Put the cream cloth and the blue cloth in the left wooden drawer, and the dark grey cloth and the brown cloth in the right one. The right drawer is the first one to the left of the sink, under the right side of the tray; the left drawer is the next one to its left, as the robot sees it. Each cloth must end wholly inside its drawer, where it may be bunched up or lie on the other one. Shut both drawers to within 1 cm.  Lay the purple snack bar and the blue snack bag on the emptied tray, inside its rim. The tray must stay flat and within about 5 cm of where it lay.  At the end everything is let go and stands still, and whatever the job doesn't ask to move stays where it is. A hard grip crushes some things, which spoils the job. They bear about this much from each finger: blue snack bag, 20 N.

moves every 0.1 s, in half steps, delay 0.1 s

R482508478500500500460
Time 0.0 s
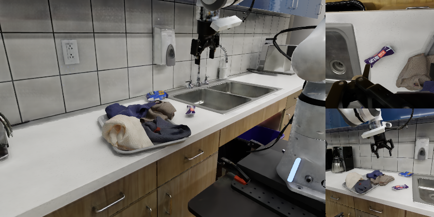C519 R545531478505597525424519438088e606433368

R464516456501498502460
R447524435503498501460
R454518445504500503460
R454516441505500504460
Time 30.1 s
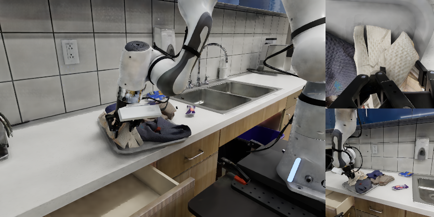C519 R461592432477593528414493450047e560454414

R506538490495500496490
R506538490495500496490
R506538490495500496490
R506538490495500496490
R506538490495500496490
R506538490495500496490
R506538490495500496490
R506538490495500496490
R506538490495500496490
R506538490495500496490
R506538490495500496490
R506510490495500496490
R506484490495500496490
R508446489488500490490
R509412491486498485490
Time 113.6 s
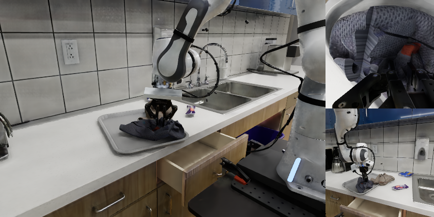C519 R498593456495600506400494507022e566446405

R512556494494502496479
R512556494494502496490
R512556494494502496490
R512556494494502496490
R512556494494502496490
R512556494494502496490
R512556494494502496490
R512556494494502496490
R512556494494502496490
R512556494494502496490
R512556494494502496490
R512556494494502496490
R512556494494502496490
R512534494493502495490
R512514494492502493490
R512478494489502492490
R514444493488502490490
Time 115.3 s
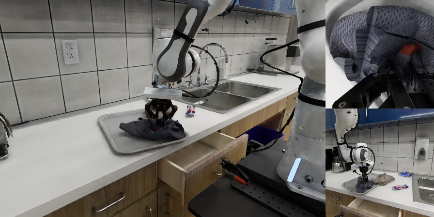C519 R498593456495600505400495507021e567445404

R512408489489500492490
R505382488491500496482
R502366483493498499489
R504360478494498501491
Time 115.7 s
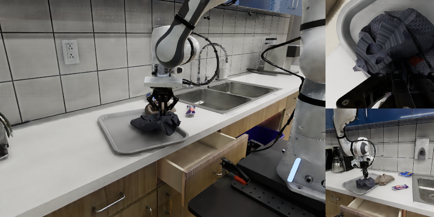C519 R501581456500600502400500509010e572441400

R502400479494496501491
R500442482494496501491
R497480486494496501491
R495504489494498501491
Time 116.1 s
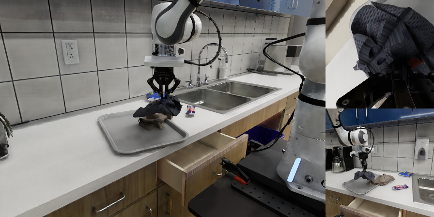C519 R502565455501600503400500509010e580436392

R495510489492498502491
R493508490493498504491
R492506493495498503491
R492506497
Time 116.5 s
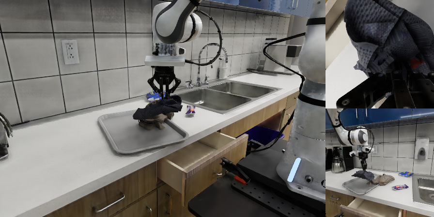C519 R502566454500600501400500509010e581436392

R493504499
R494502501
R493500504
R494498505
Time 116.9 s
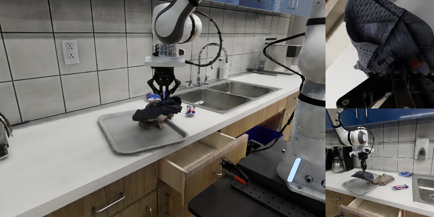C519 R502567453500600499400500508010e580436392

R494498505
R496498505
hold
hold
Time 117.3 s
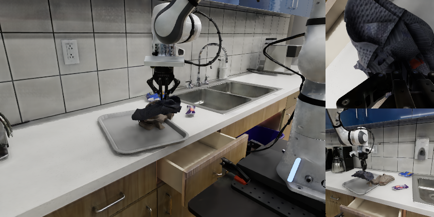C519 R501566454500600500400500508010e580436392

hold
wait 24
R525500501498484496491
R548500502495468496491
R572500504495454494491
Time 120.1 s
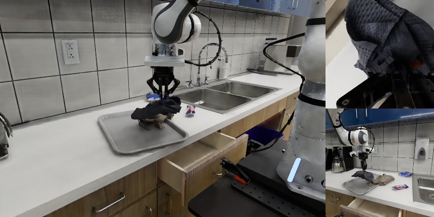C519 R501566454500600499400500504010e580436392

R585496504493450495491
R592494500493448495491
R593490497493446495491
R591490494493446495491
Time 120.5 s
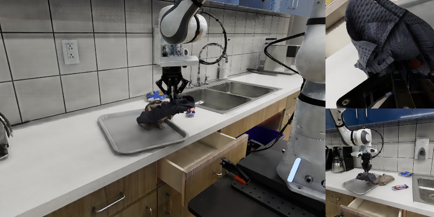C519 R510567456503600496402503483010e582436392

R591490494493446495491
R592490495493446495491
R593490497494446492491
R594490499494444492491
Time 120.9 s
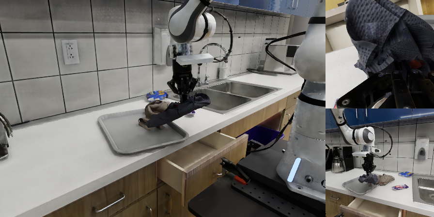C519 R522567456507599493410503457010e586435390

R594490499496444493491
R592494500496444493491
R592496500496444493491
R587502498495444494491
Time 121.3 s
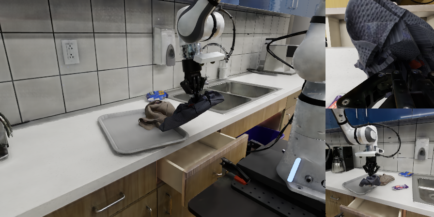C519 R535567457513599492427504431010e589434387

R584508497495444494491
R580518497493448490491
R573522498492454488491
R560522498493462490491
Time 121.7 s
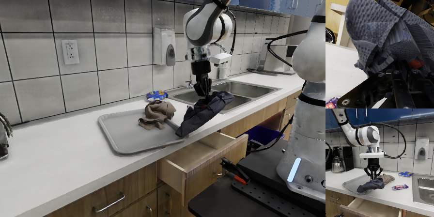C519 R546569457519598492448503415010e592433386

R547524500493468490491
R537526501494474492491
R530526502495478491491
R526524502496482493491
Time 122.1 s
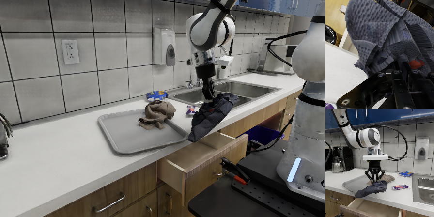C519 R552572457523597491460501408010e591433387

R522522504496484493491
R523520506497486495491
R522520507497486495491
R520518508498488496491
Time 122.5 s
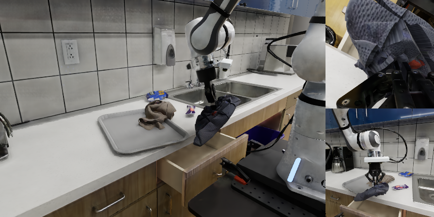C519 R554575456528596490467500405010e590434390

R515514508501490497491
R512510510502492499491
R509506509
R507504510
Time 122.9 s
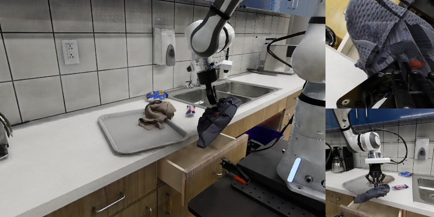C519 R556577456529595490470499404010e589434391

R506504508
R506504508
R504504507
R502504504
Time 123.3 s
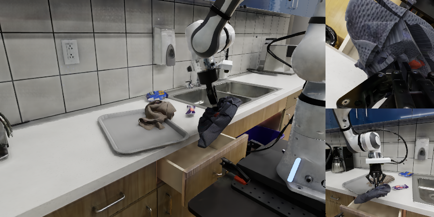C519 R556577457530595491472499404010e589434391

R501504502
hold
hold
hold
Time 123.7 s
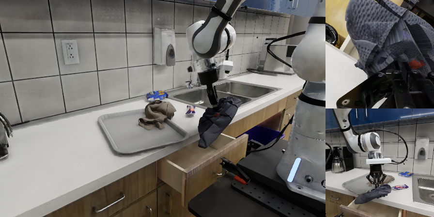C519 R557577457529595491473500404010e589434391

hold
R499520498487498497491
R497540499476494497491
R496558500466492495491
R492568502459492494491
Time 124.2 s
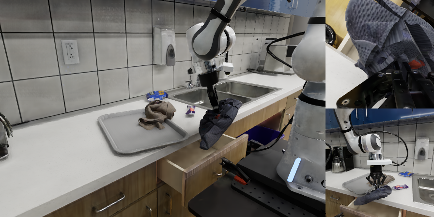C519 R558580457530595488476496403010e588435394

R486572507462494500491
R481572512466494504491
R477570516475496513491
R473568518481498519491
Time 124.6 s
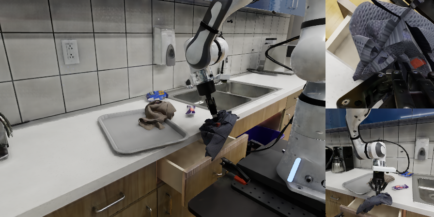C519 R558590457531592476481481404010e581440406

R468564516491500527491
R456568520501500533491
R448574522513500538491
R440576524522500543491
